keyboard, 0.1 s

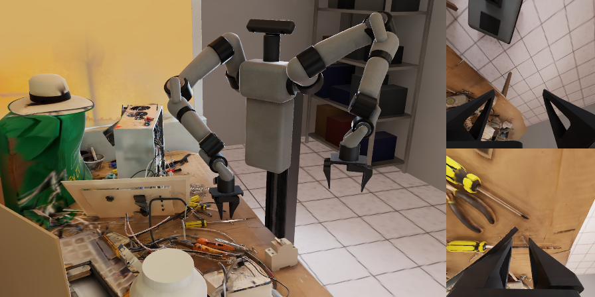R 10 692 1254, 0 100 -5, 97 1 23, 29. L 363 543 1160, 0 100 0, 97 0 -25, 89. Base. Camera 713, 0 34 94, 100 0 0

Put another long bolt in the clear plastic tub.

R> d1 x4
